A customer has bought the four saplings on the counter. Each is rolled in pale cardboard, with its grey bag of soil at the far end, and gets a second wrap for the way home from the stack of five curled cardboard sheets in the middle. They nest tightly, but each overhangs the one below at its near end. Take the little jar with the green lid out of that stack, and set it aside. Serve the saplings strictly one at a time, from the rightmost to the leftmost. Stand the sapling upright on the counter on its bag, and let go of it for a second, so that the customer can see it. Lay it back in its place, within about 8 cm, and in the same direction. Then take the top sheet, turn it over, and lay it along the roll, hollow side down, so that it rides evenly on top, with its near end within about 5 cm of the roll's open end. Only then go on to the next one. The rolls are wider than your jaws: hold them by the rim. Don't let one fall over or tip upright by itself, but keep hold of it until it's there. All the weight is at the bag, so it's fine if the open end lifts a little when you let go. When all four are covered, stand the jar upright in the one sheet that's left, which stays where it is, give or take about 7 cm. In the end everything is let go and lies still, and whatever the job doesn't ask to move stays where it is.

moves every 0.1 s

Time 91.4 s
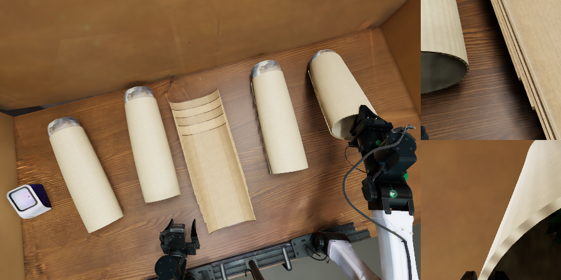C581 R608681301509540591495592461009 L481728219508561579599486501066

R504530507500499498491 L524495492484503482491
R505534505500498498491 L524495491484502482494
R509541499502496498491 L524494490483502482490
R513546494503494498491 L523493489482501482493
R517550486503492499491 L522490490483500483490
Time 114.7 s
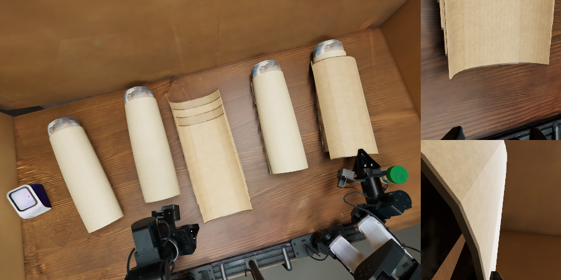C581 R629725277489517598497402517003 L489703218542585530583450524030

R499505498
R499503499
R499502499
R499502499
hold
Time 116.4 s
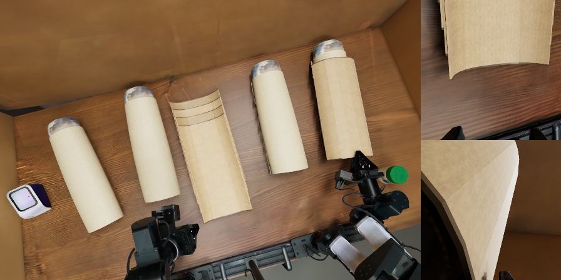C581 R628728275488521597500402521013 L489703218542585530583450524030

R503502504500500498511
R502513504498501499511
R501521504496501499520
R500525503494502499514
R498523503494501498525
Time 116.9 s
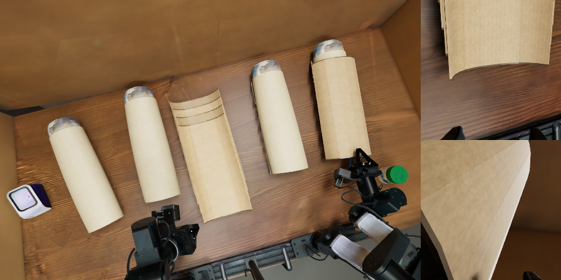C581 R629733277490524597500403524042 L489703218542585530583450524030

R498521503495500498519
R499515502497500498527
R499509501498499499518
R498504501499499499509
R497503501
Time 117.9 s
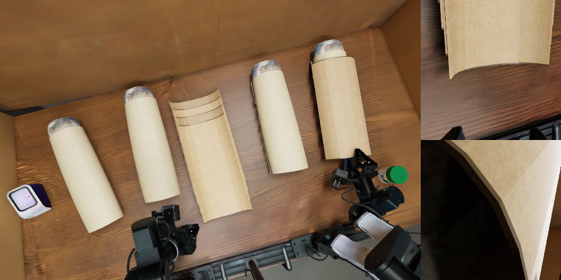C581 R630739274492533594502406533073 L489703218542585530583450524030

R499487470500499499500
R493476476494498503494
R488462484489499507494
R488442495495498499491
R488440499498498494494
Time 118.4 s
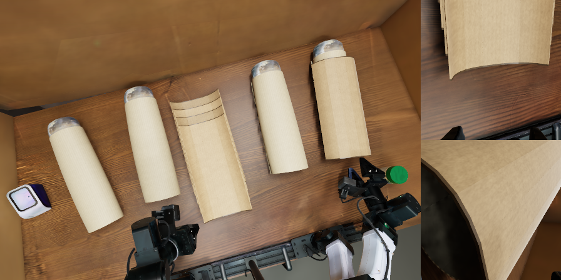C581 R627727265489546588512413547064 L489703218542585530583450524030

R475464493498497493500
R469478490499496492500
R472487490500497493500
R471493489500498494500
R468498487500498495500
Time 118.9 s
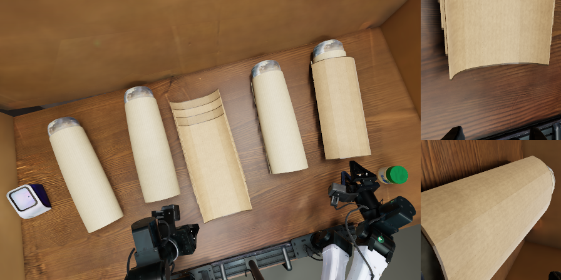C581 R613718262486547587498412547063 L489703218542585530583450524030

R465503485499499497500
R465509483498500499500
R466512483497502500500
R469511484497504501500
R472512485497506502500
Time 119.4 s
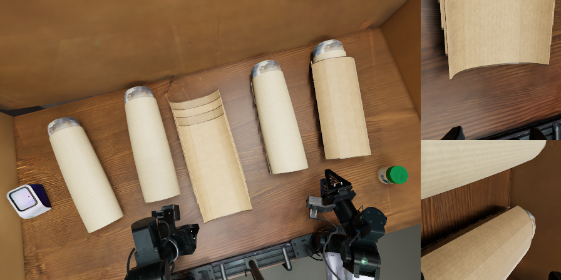C581 R592715255476545586486411543063 L489703218542585530583450524030

R476514486496509502500
R482514489496511502500
R490521493497514501500
R496525496498516501500
R500527498498515501500
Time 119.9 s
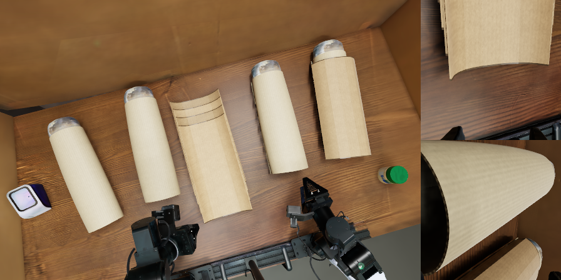C581 R578719249472548583484412545063 L489703218542585530583450524030

R506525502499514501500
R509524504500512501500
R508524503500509501500
R505523502499506500500
R504520501499504500500
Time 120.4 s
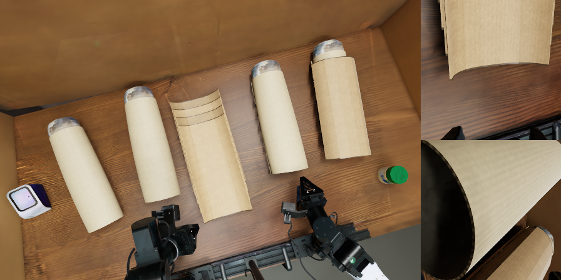C581 R578727250480547586489412546063 L489703218542585530583450524030

R503519500498503500500
R502519500498503500500
R501518500
R502519499498502500500
R503516499498502500500
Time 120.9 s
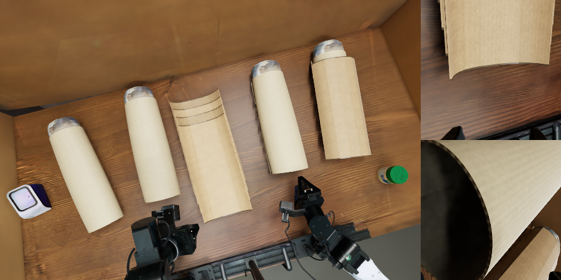C581 R577730250480548586490412547063 L489703218542585530583450524030

R503513499
R502509500
R503509499
R503509499
R503510499
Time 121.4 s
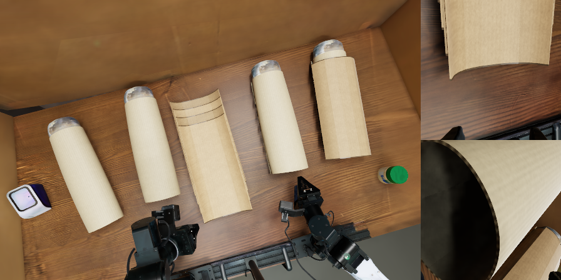C581 R578732250481548585490413547063 L489703218542585530583450524030

R502507500
R502503500
hold
hold
R499502509
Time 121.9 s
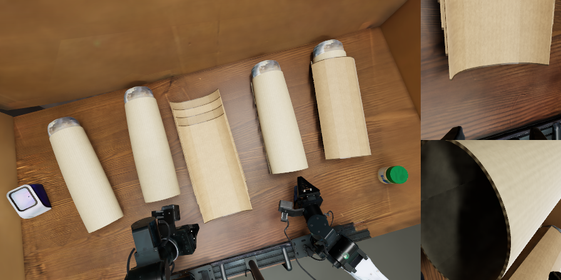C581 R578733251481548586492412547063 L489703218542585530583450524030

R497502518502501500500
R496508522
R494514520498496495500
R492514520498495495500
R491513520498494496500
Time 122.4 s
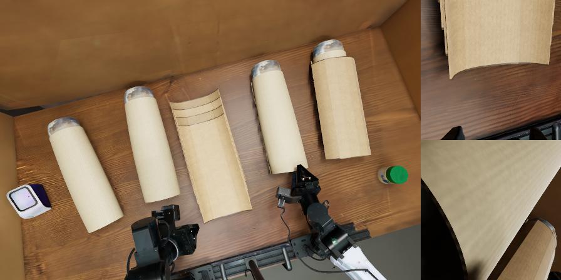C581 R577732261485542589496409542063 L489703218542585530583450524030

R491513520498494496494
R491512521498494496494
R491495518504494498476
R491476517511495499479
R490459518517495501474
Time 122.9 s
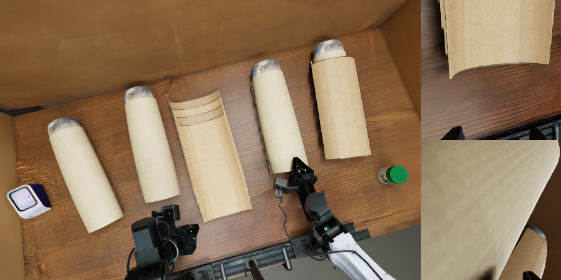C581 R575731269483536592496407536032 L489703218542586530583450524030

R492457519517496501484
R492457520517497500482
R491455521517497500489
R491467517512497499484
R493479511507497498489
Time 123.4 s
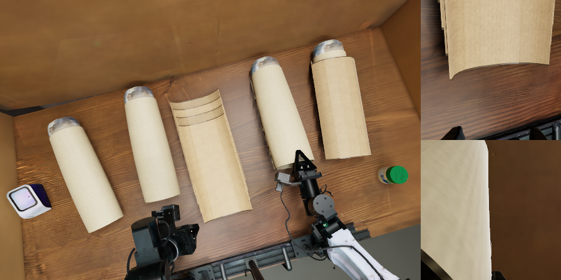C581 R574717275483515597499401515005 L489703218542586530583450524030

R494489506503496497495
R494494504501496497495
R494494504501497498495
R496474501494496497495
R498454498487496496495
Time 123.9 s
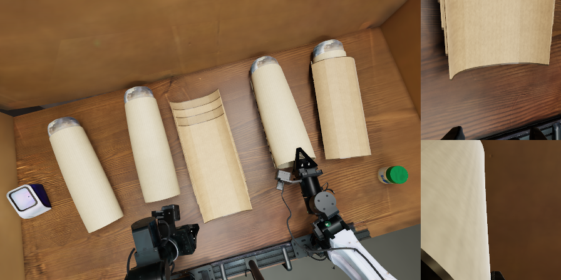C581 R574712276482520596495402519005 L489703218542586530583450524030

R501440488484496497495
R503441483484497499495
R505443478483497500495
R507445473483497500495
R509448467483497500495
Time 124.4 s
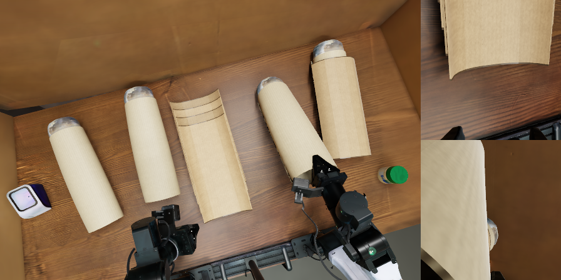C581 R578689266482548586486412546005 L489703218542586530583450524030

R509453463483497500495
R510460461485497501495
R510465459486496501495
R510472460489496501495
R508476462491495501495
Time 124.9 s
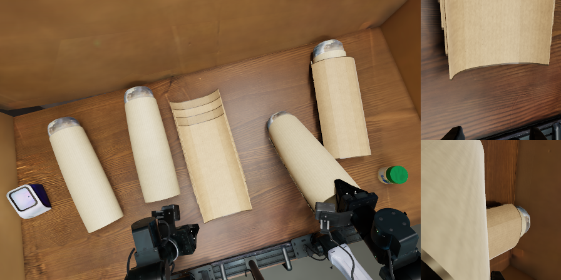C581 R585675249484567572482426565005 L489703218542586530583450524030

R503485475495496501495
R502487476496496501495
R504488473495496501495
R503489478497496501495
R499492488500496502495
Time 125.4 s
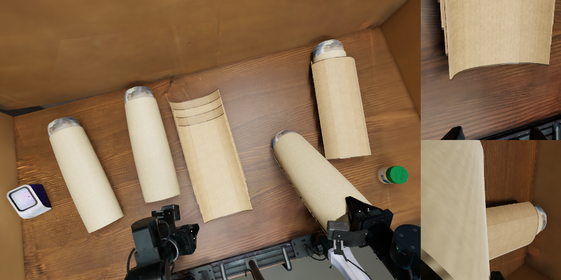C581 R588671240483573566480431570005 L489703218542586530583450524030

R496496497501496501514
R495495499500497502500
R492490512500497502500
R490486526499498501490
R491490526498498500490
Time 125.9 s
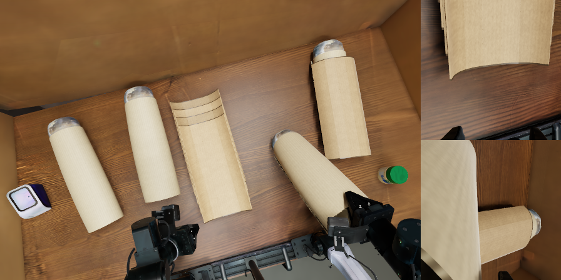C581 R587668244482573565480432570009 L489703218542586530583450524030

R490490531
R490486533
R490484532
R489485536502499501505
R489486539503499501500
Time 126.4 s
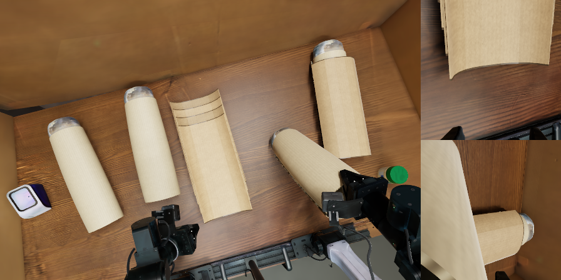C581 R583664258482575564479433571011 L489703218542586530583450524030

R489487540503499501500
R490492538501499501505
R490494541
R490495541
R489496540501499501505
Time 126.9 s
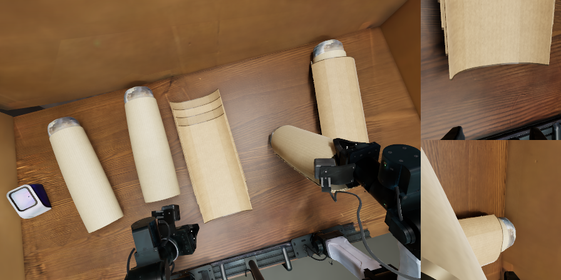C581 R578661275481574565480433571019 L489703218542586530583450524030

R489497541
R490498538
R490499537
R490500540501499500500
R492501533
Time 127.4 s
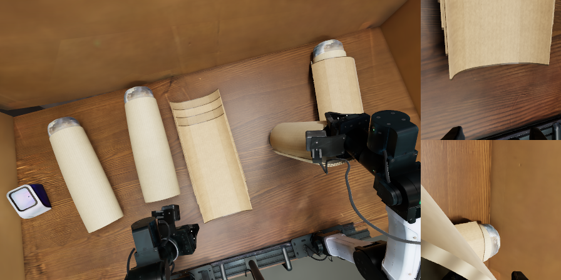C581 R574660290480574565480432571026 L489703218542586530583450524030

R492503534502500500504
R491504538
R490506541502500500505
R491508537
R495506523500500499506
